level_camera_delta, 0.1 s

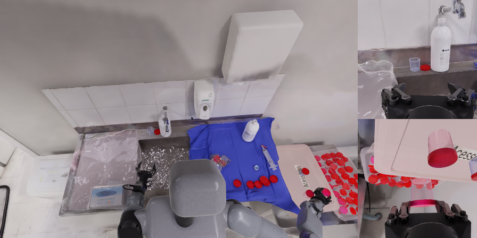R 945 1379 337, 77 47 43, -47 -4 88, 52. L -238 1257 510, 9 29 95, 100 0 -10, 89. Camera 1710, -2 83 56, 100 2 0

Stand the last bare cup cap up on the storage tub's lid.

R508534495500497493497
